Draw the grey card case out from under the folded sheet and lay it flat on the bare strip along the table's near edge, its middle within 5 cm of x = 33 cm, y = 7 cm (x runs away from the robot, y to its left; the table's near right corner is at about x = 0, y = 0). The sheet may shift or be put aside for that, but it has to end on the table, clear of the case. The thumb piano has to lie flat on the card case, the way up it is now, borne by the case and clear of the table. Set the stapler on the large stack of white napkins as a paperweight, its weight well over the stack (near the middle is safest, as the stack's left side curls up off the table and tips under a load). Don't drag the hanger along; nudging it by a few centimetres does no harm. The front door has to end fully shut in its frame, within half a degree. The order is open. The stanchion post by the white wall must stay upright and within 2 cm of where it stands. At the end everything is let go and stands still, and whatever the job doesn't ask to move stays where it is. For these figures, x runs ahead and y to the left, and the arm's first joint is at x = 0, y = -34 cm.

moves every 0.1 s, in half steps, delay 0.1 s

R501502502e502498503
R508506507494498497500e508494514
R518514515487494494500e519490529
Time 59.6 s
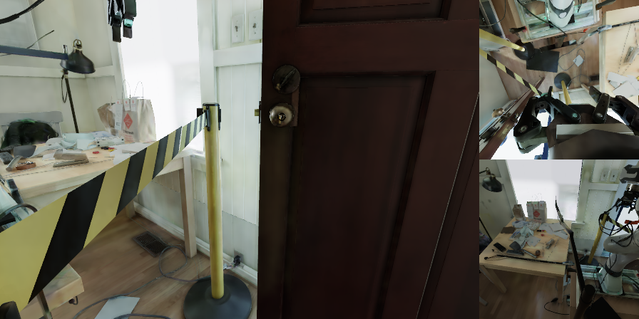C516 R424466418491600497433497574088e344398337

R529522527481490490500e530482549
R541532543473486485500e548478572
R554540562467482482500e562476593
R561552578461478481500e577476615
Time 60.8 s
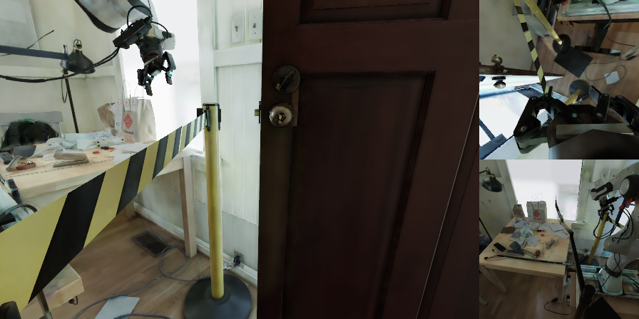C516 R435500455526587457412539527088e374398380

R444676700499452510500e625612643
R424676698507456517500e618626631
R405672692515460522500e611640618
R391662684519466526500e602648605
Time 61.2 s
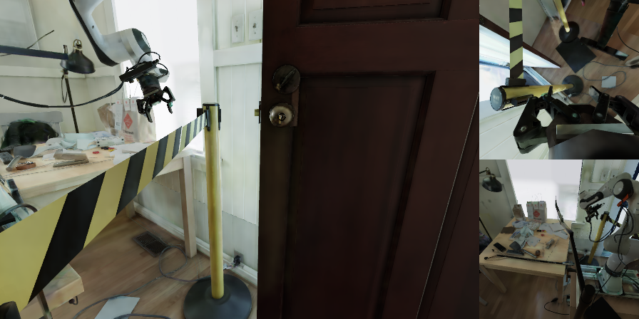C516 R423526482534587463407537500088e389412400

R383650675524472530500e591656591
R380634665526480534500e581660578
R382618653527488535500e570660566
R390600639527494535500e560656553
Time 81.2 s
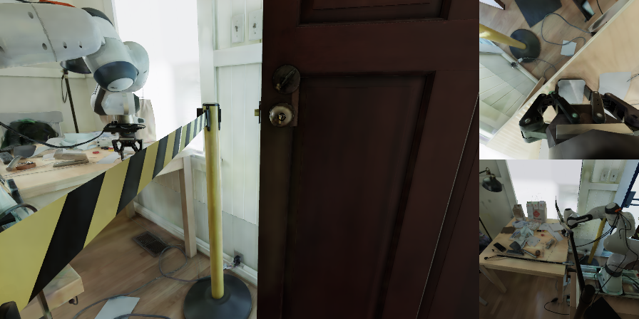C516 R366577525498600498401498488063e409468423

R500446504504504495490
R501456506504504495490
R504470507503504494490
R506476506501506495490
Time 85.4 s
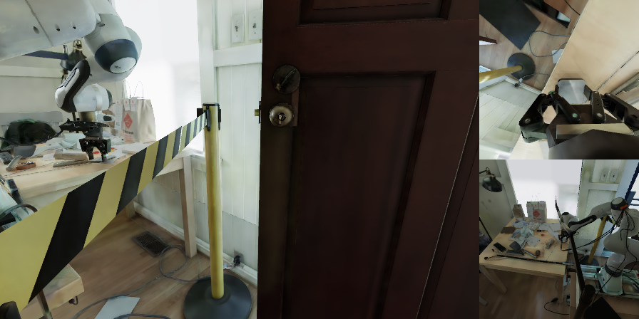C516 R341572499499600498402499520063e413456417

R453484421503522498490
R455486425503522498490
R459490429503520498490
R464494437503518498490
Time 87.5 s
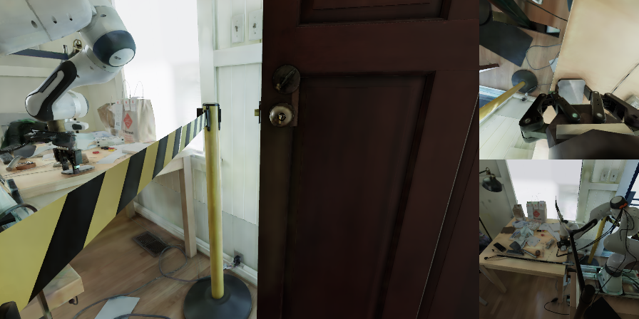C516 R327577478500600499408500539063e411453418

R498502504
hold
hold
hold
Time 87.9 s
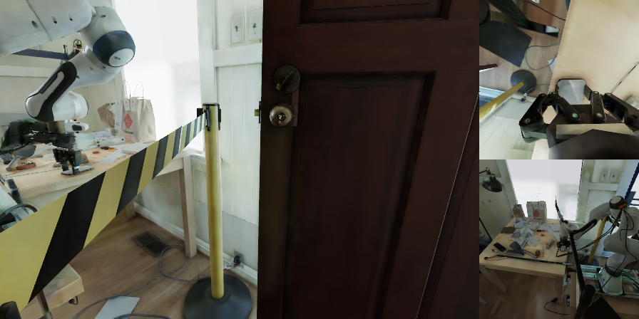C516 R326578479499600500408499539063e410453419

R504498500
R504498500
R504498500
R504498500
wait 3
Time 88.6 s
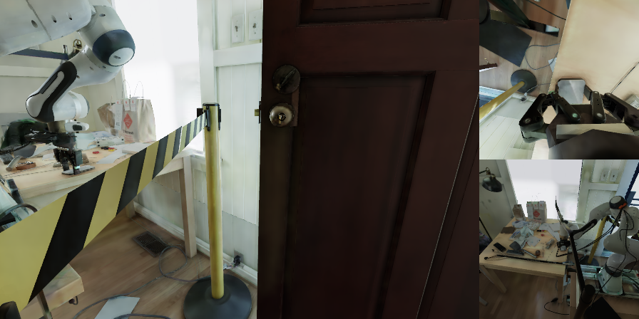C516 R327578479500600500408500539063e410453419

hold
R500500496
R500500496
R500500496
R498500497
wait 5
R500498500500502500525
R500498500500502500525
R500498500500502500525
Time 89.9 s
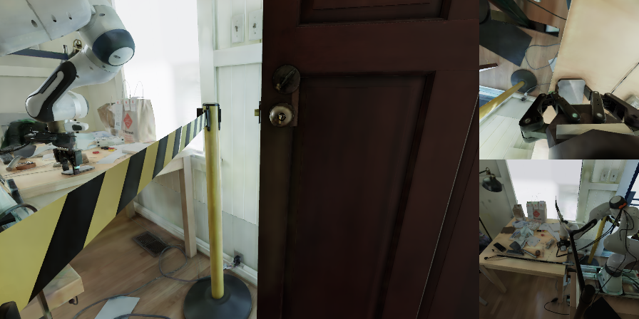C516 R326578479500600500408500539066e410453419

R500498500500500500518
R499498498500500500510
R499500498
hold
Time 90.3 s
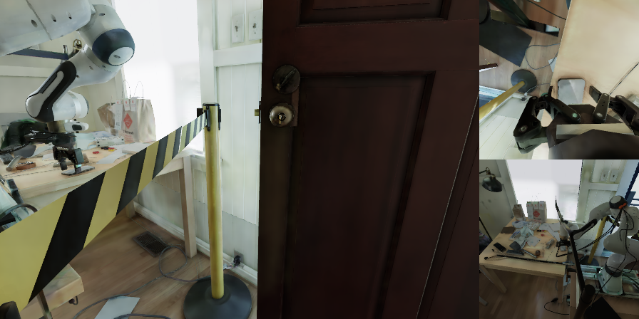C516 R326578479500600500408500539088e410452419

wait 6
R500484500
R500470500
R504460528508512498500
R511456556516524496500
R515464554515524494500
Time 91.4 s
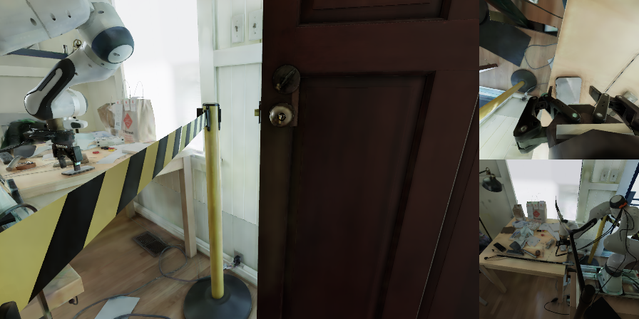C516 R326574480500600502409499542087e409451418

R515468570519528494500
R514470584522532494500
R509478573520526495500
R503478581520528495500
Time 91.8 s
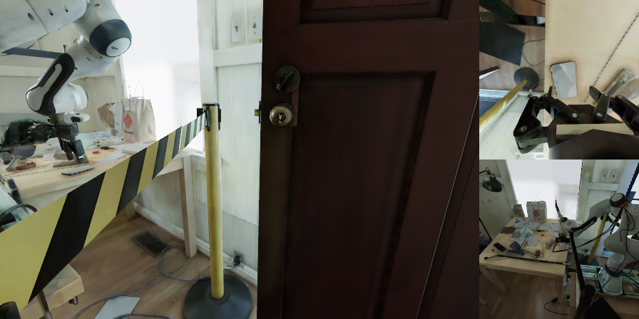C516 R328569489503600509417497555087e407447418

R498476589522530494500
R497482575518524495500
R482486577517526493500
R473492578514528492500
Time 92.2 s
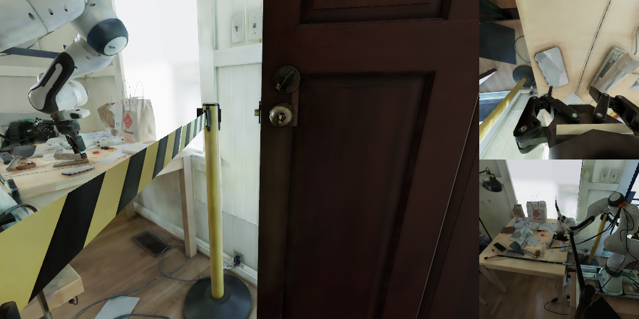C516 R326565499506598518425493566087e404446421

R474498575510526490500
R472504569508522491500
R474512559504520491500
R478518547501516495500
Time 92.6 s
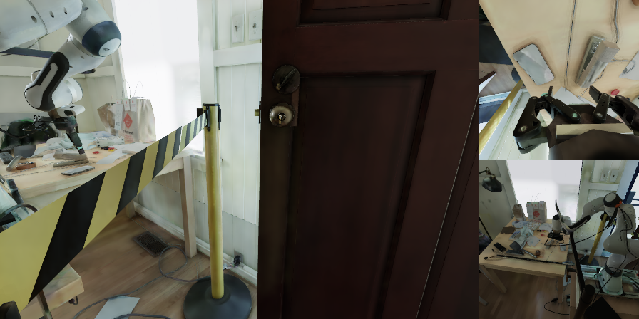C516 R320562508511597523433490574087e396446425

R482524538498514497500
R487526530496512498500
R493528525496512498500
R495528519495510499500
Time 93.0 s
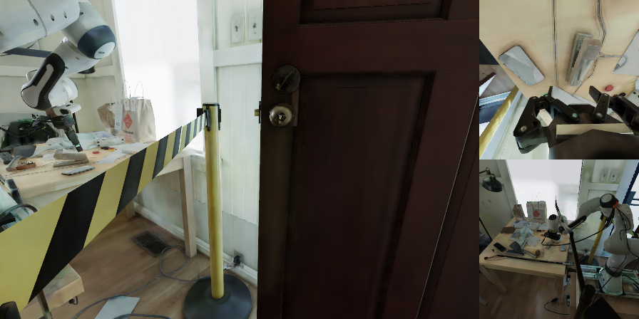C516 R316561514514596525437489577087e390448429

R496528516494510497500
R495528515494510497500
R495528515494510497500
R499528510494508497500
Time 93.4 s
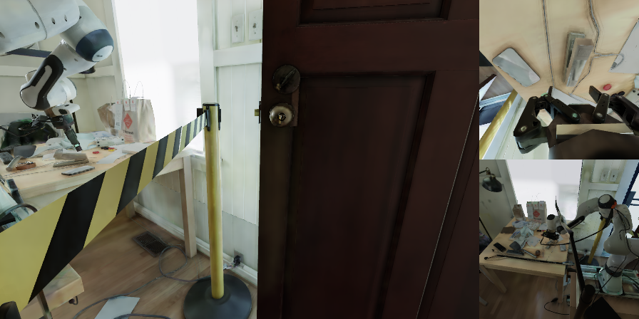C516 R314561516515596525440489579087e388449430

R504530507495506499500
R508530502495504499500
R512530500493504500500
R512528500495504499500
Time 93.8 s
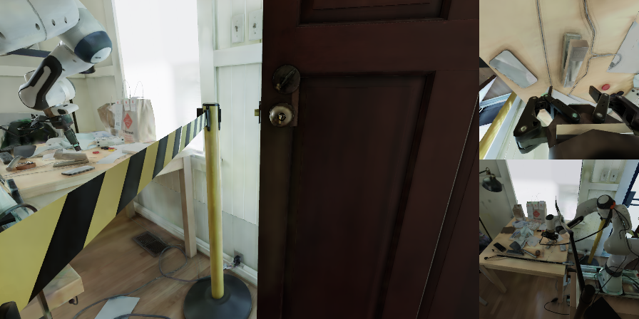C516 R313561517515596525441489580087e387450431

R512528500495504499500
R509524500495504499500
R504518500
R501508502
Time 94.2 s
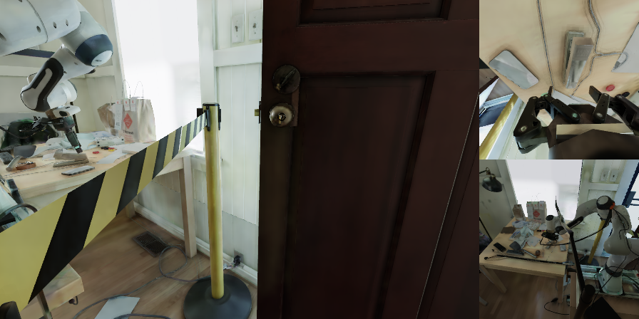C516 R314564517516596522442491581087e387452431

hold
R499496503
R501494502
R501494502
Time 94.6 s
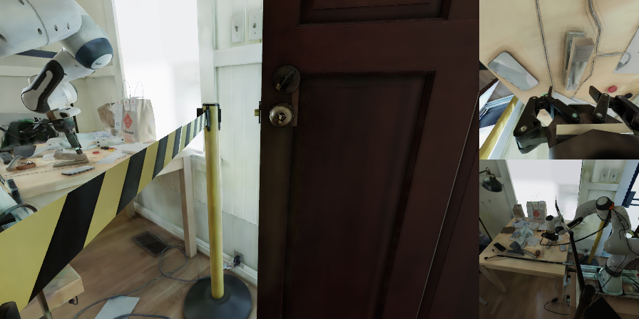C516 R314565517516596521443491582087e387453432

R503496501
R503496501
R502496499
R502496499
R502496499
R502496499
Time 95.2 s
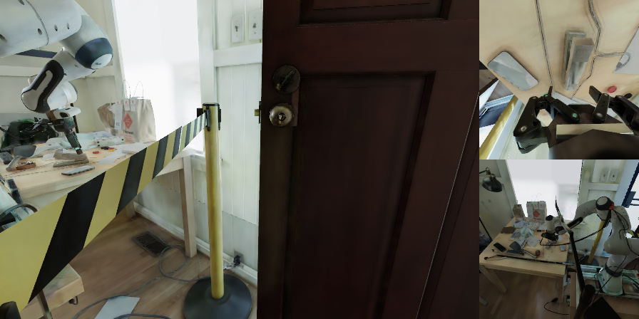C516 R314565517516596522442491581087e387453432

R502496499
R502496499
R502496499
R502496499
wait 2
R501500497
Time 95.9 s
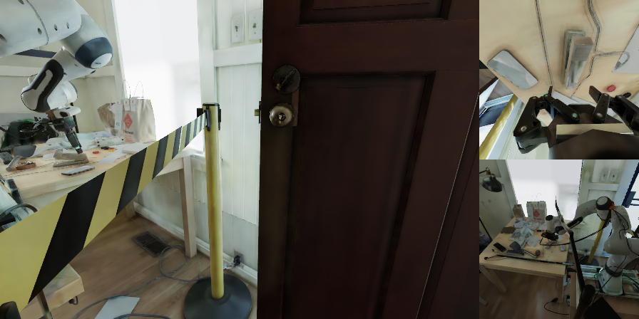C516 R314565517516596522442491581087e386453432

R501502497
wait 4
R490512494496502498491
R476522491494504497491
R463534487491506496485
R451542487491510496492
R457540493492510498494
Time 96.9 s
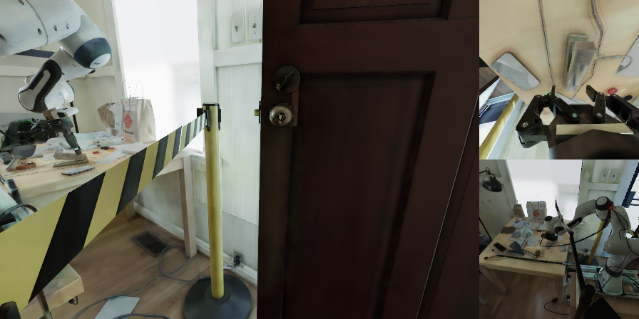C516 R312566515519596521441494581073e385453433

R460542495490512499492
R466540497491512500492
R468538497491514500495
R471536498491512500500
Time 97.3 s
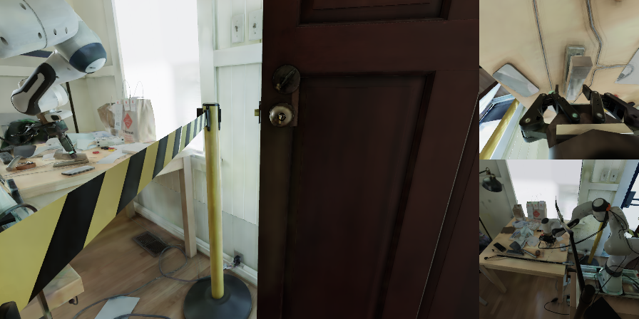C516 R308569514522596518443498582062e380456435

R476536498492510502500
R483536498495510503500
R488538500495508503500
R490534499495508503500
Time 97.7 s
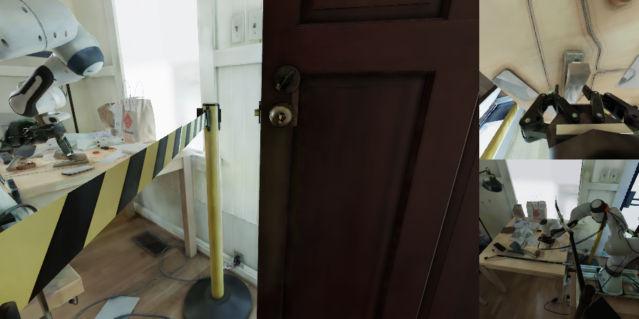C516 R306572513523596516444499583062e377458436

R491532500495508503500
R488530500498506504500
R488528500498506504500
R487524501498506504500
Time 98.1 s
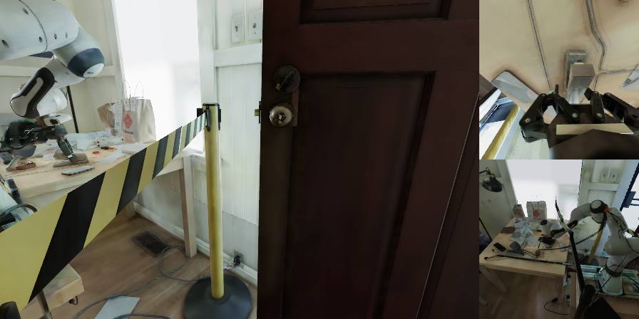C516 R307574513523596515445500583062e377459436

R486522503498506504500
R486520503498506504500
R486520503498506504500
R485520502498506504500
R485518502498504504500
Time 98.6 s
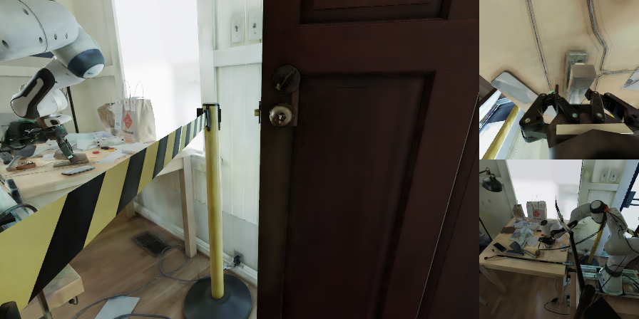C516 R307575513523596514446500584062e377460436

R487514501
R492508502
R497502502
hold
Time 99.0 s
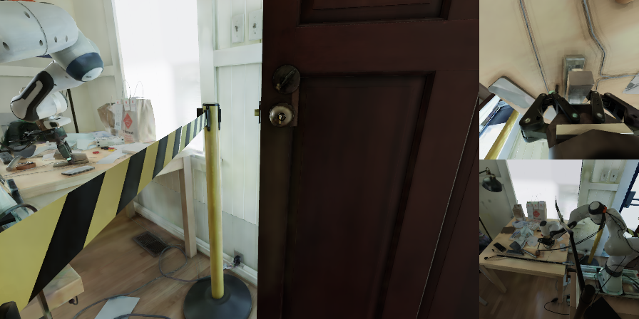C516 R305577513522597513447501585062e375462437

R502496499
R502496499
R503496498
R503496498
R503496498
R503496498
R503496498
R503496498
R503496498
R503496498
R503496498
R502498496
hold
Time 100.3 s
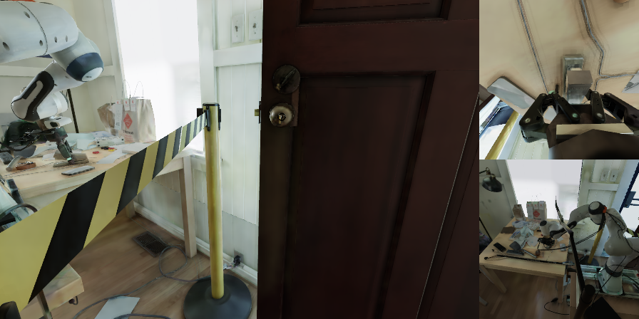C516 R305577513522597513447500585062e376461437

hold
hold
hold
hold
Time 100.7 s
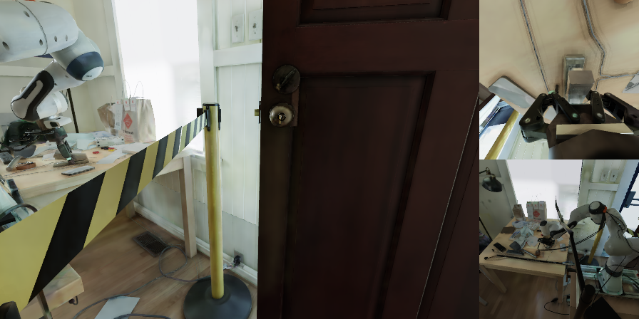C516 R305576513522597513447500585062e376461437

hold
R499500503500500500460
R499500503500500500460
R499500503500500500460
R499500503500500500460
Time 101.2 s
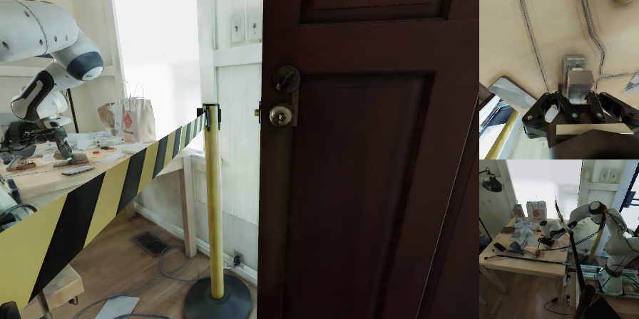C516 R305576513522597513447500585045e376461437

R501500502500500500460
R501500502500500500461
R501500502500500500461
R501500502500500500461
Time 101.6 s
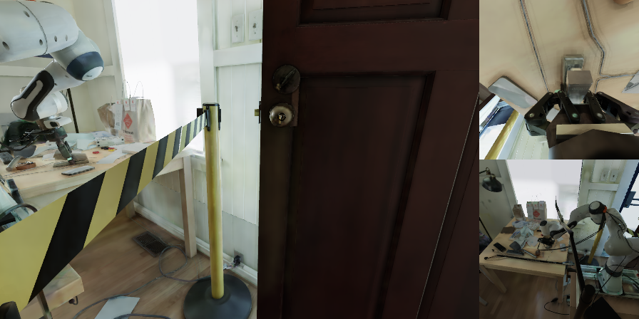C516 R305576513522597513447500585039e376461437

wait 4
R500494500
R498486501
R498476501
R498464501
R506452506
R514444508
R515454505
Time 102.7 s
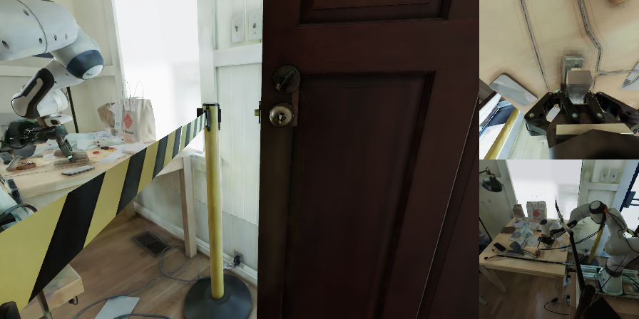C516 R306573514521597513447500585039e376460436

R512466498
R507480492
R502486487
R499488487
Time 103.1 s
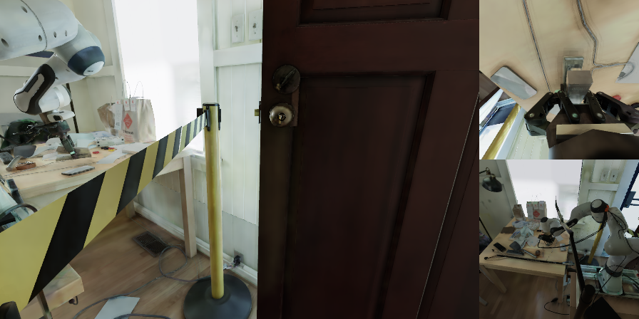C516 R307570516521597514447499585039e378458436

R499488489
R500488493
R501490495
R503494498
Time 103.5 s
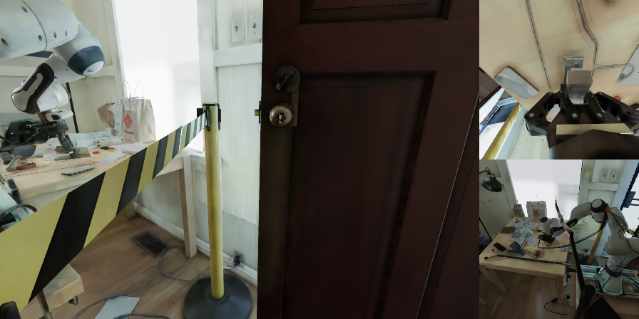C516 R307569514521597513446500584039e378457436

hold
hold
hold
hold
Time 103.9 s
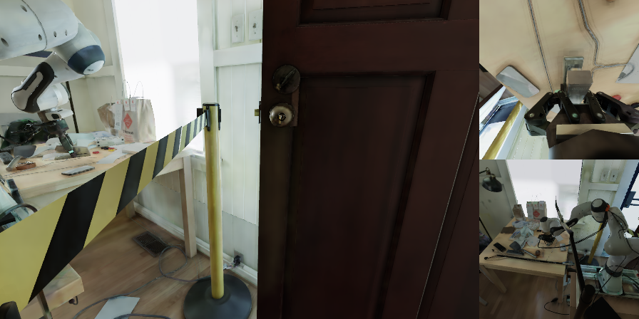C516 R308568514522597513446500584039e379457435

hold
R517496522502492499490
R539490544504480500490
R557486564504470500490
R546488561505474501490
R548490567507472500490
R546490573508468502490
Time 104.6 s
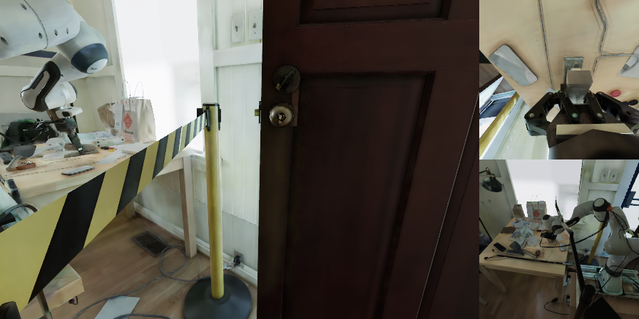C516 R315566520521597515439501579039e382456434

R548488581510462501490
R536492567508470502490
R541496568507470500490
R544500574507468500490
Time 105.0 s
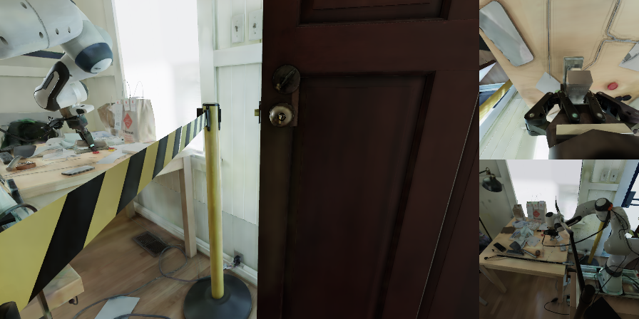C516 R323564528519596520428499570039e386456433

R550500584508464502490
R538506570508472502490
R542512573508472502490
R544516576508470502490
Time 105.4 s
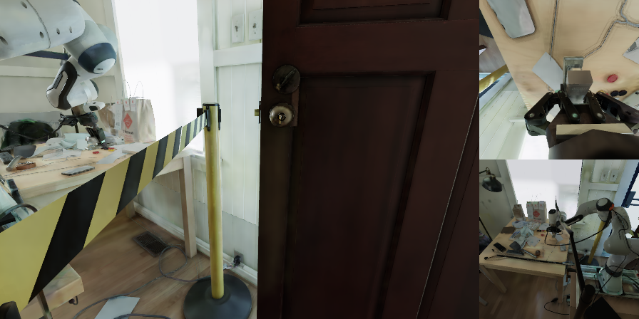C516 R331561536516596524420498560039e389457432

R550518584508466502490
R541518571506472503490
R544520574505472501490
R546522577505470501490
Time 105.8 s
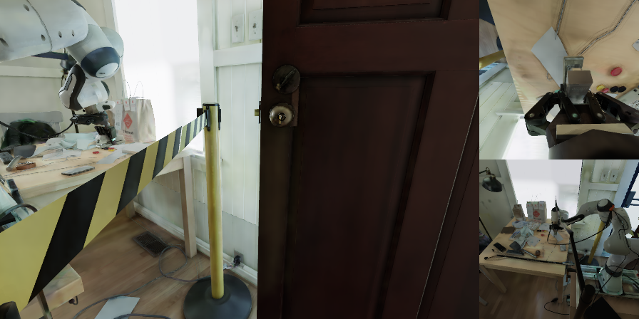C516 R340560545512595528412498547039e392460432

R551520586508468502490
R541522571506474503490
R544524574505474504490
R547526574505472504490
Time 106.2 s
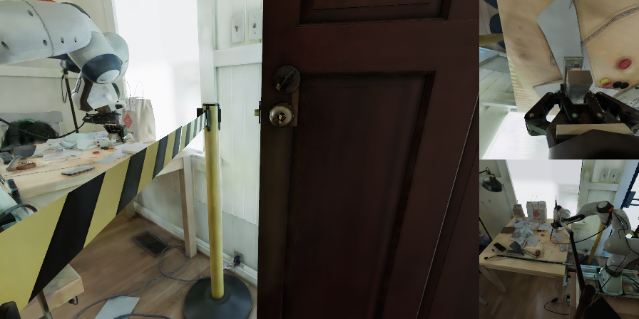C516 R348560554509595531407498535039e393464432

R552524583505470504490
R540524569505476504490
R541528571505476504490
R535530570505476504490
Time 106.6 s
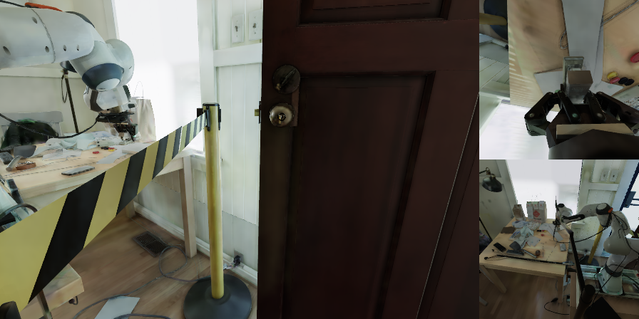C516 R355560562505594533403497525039e392469433

R535532570505476504490
R534532564504478502490
R524534551504484502490
R518544540503488501490
